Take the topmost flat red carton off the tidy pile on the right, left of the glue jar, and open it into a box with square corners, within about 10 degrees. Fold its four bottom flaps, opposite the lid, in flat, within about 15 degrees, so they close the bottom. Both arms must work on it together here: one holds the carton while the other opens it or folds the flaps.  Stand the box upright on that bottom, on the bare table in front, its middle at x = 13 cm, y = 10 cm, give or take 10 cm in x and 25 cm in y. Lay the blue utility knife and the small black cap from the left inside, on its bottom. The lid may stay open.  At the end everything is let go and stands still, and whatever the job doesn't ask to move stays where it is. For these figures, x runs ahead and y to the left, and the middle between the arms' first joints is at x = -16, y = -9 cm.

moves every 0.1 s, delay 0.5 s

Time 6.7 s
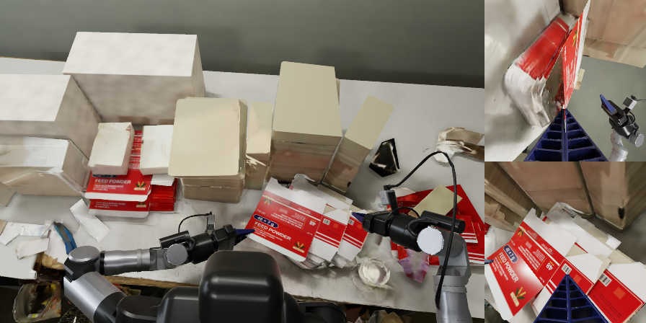C563 R591759335445563555583546530000e616717237 L511784328587527540512407535002e387740286

R495491491501494508500 L488465493488505494499
R490492490501494508500 L487469495491505493499
R484491489501494508500 L481474495491504491499
R481492488500494508500 L474476497491504489499
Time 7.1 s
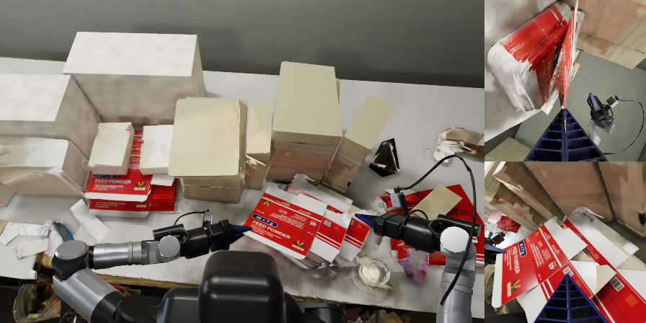C563 R591754332428548550568559543000e616722241 L507769326591527531508415552002e382730286

R476492486499494507500 L468478497491503488499
R474492485499494507500 L465479498492502487499
R471492483499494507500 L463482499492501487499
R470493483499494506500e499502490 L462485500493500487499
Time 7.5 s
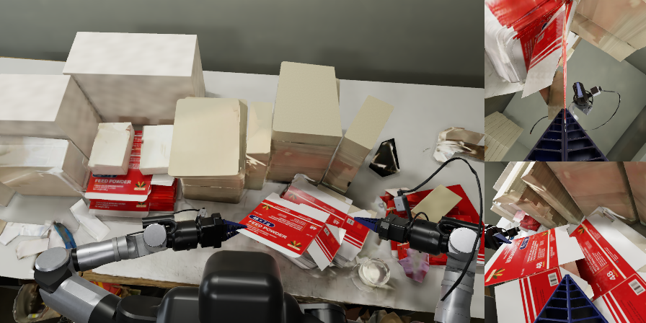C563 R587751328420539545558565548000e616724242 L502757323595522521504422563002e378727279

R469493484500494506500e499501490 L463489501494500488499
R468494483500493506500 L464492501495500489499e503520475
R463494482499493506500 L462493502496499489499e506524474
R460493481499493505500 L459493504496498489499
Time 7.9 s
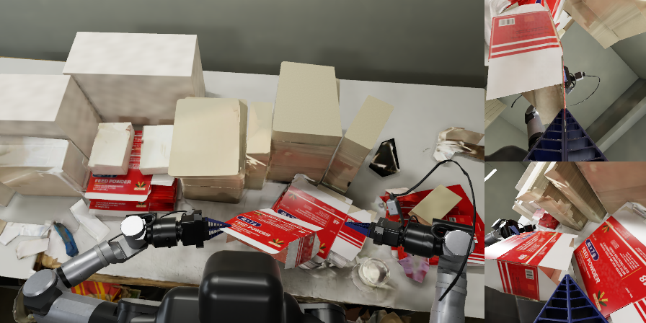C563 R575747321412529536545572553000e615727239 L487748321599504514492433573002e374733266

R452492478500493505500 L457493504496498490499
R446492477500492506500 L456495503496498490499e507516483
R442492476500492506500 L457496503496498490499e510521484
R441492476499492505500 L457496503497497490499
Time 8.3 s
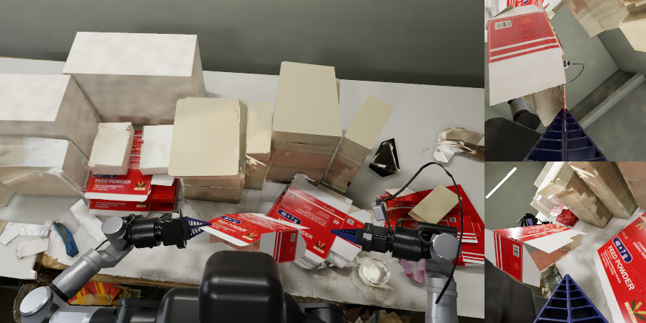C563 R563745316407522529535575555000e614729236 L474745321599491514483439578002e374737258

R444494476499492504500 L461495503498497491499
R448495479500493504500 L465497502497498493499
R459495483500495504500 L472497502498499494499e511517495
R467496486500495503500 L478498502499499495499e514521495
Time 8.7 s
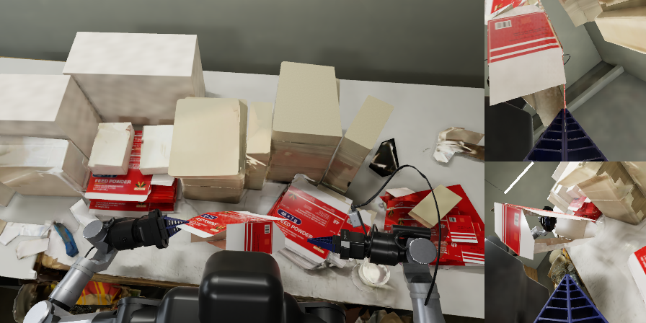C563 R542741307403515520523578558000e612733233 L456742322596477517474448581002e376742252

R482498492 L488497502500498497499
R495499497 L496499500
R500501500
hold
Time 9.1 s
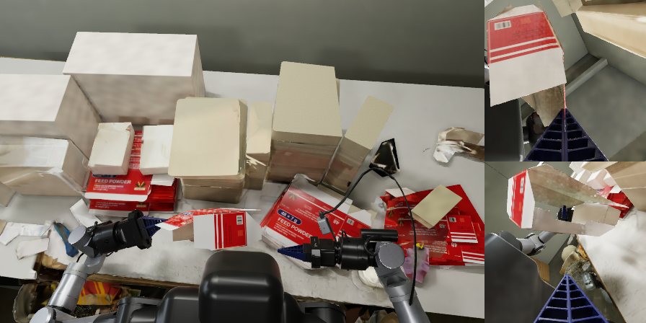C563 R520739299401508510513579559000e611736233 L441741323592467520466456583002e379747249

hold
hold
hold
R480505505
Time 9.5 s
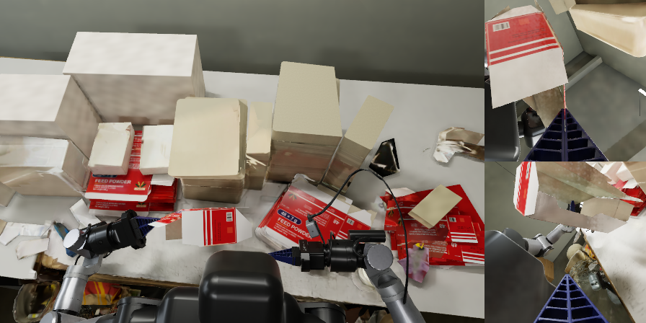C563 R517738297401507508511579560000e610738235 L439740323591465522464457583002e381750248

R461509509
R455508508
R457507511
R474496517
R489485521
R493480525
R489478523
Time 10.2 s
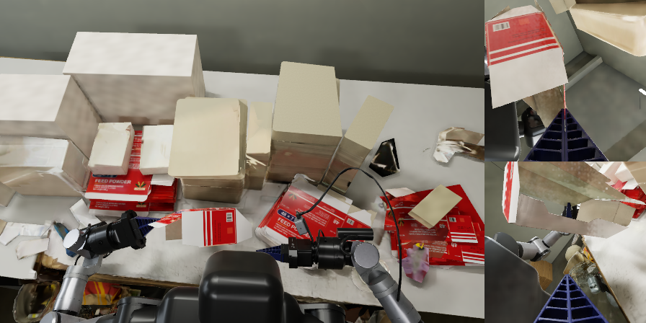C563 R505742301401508509512580559000e610739243 L439740323591465521464456582002e381750248

R484479517
R481481513
R509485504
R539488499
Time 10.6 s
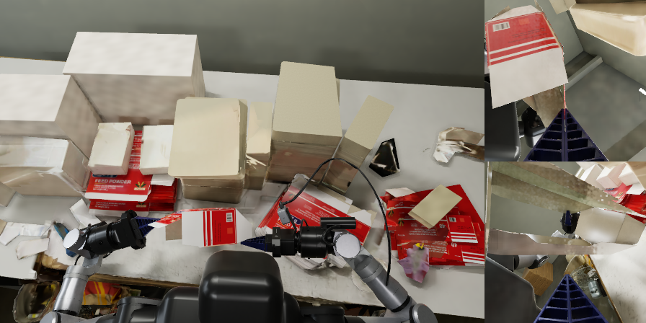C563 R497737310401508508511580559000e609740258 L439740323591465521464456582002e381750248

R547485498
R541479496
R528471492
R517465490
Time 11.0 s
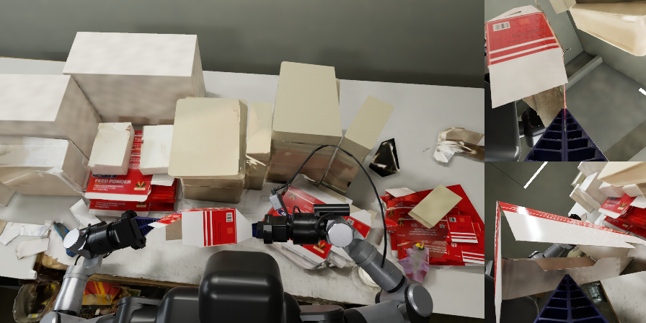C563 R497730314401507507510580560000e610736263 L439740323591465521464456582002e381750248

R496474490
R481487493
R479504498
R483515503
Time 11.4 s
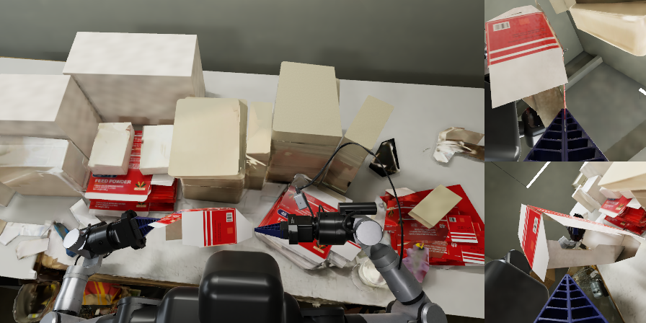C563 R511722312401507508511580559000e613732257 L439740323591465521464456582002e381750248

R482516503
R478512501
R475508499
R474505498
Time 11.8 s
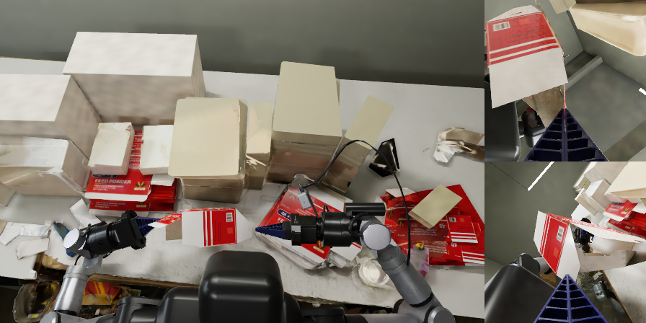C563 R507716310401508508511579560000e614729257 L439740323591465521464456582002e381750248

R492522506
R510539514
R512554525500502500500
R506559528502503499500
